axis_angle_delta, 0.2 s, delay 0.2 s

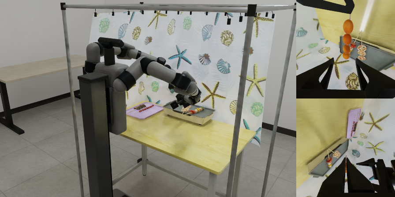R 416 -194 211, 40 74 -54, -6 61 79, 2. L 517 -158 264, 30 -45 -84, -8 87 -49, 60. Camera -1026 -1118 858, 72 60 -34, 64 -77 0

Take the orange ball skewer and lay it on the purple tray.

right position: 0.1 0.0 0.2; rotation: -0.66 0.74 -0.13 0.4; gripper: 0.0
left position: 0.1 -0.8 -2.4; rotation: -0.25 -0.18 -0.95 0.8; gripper: 6.0
